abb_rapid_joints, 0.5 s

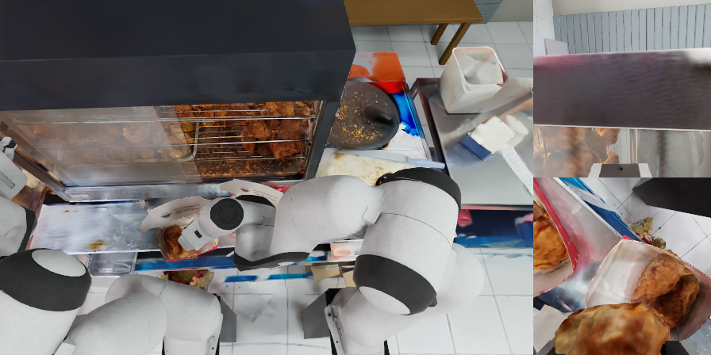R joints 36 1 22 -149 -30 173 -90, 243 189 197, 26 31 -91, -68 73 5, 44. L joints -15 -19 73 -131 -82 125 80, 392 661 419, 97 -17 -14, 14 -3 99, 0. Camera -82 33 1100, 46 -2 -89, -4 -100 1
T_ROB_R: MoveAbsJ [35.6,1.0,22.1,-149.3,-30.4,173.0,-90.0], vmax, fine, tool0;
T_ROB_R: g_MoveTo 44.2;
T_ROB_L: MoveAbsJ [-15.4,-19.4,72.5,-131.1,-81.9,124.6,79.8], vmax, fine, tool0;
T_ROB_L: g_MoveTo 0.0;

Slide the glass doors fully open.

T_ROB_R: MoveAbsJ [37.0,5.2,22.1,-143.5,-49.3,163.9,-56.7], vmax, fine, tool0;
T_ROB_R: g_MoveTo 41.3;
T_ROB_L: MoveAbsJ [-17.6,-18.4,74.0,-130.4,-83.4,124.5,80.2], vmax, fine, tool0;
